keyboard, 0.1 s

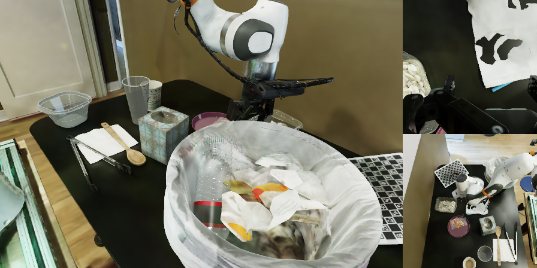R 159 388 604, -3 100 -6, -90 -5 -43, 84. Camera 498, 3 56 83, 100 -5 0

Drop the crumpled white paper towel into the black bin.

> d2 s3 q1
